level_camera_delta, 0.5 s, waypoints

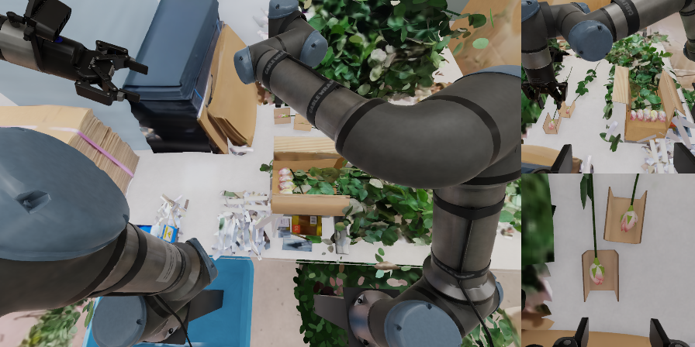R 49 613 625, 0 100 0, -3 0 -100, 58. L -268 343 404, 87 50 3, 5 -1 -100, 88. Camera 761, -2 89 46, 100 3 0

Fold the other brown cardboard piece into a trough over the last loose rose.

R500497500500500500500 L500500500
